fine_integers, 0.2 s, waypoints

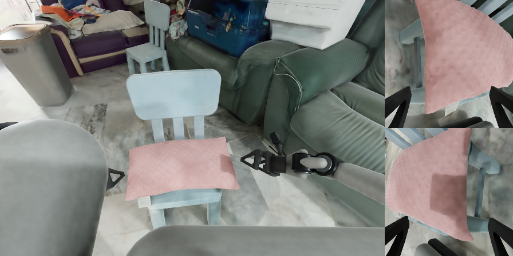R 484 -148 420, 46 69 -56, 22 -70 -68, 89. L 412 342 411, 65 -50 -57, 1 -74 67, 89. Base. Camera 61 58 1005, 72 1 -69, 2 -100 0
48396,-14789,41990,-22490,-226,-6746,8924,41210,34242,41109,22872,3335,8437,8885,0,0,0

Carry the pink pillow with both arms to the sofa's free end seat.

48572,-14567,41453,-22297,353,-6836,8924,40980,34523,40220,22550,4084,8426,8885,-2,-22,6
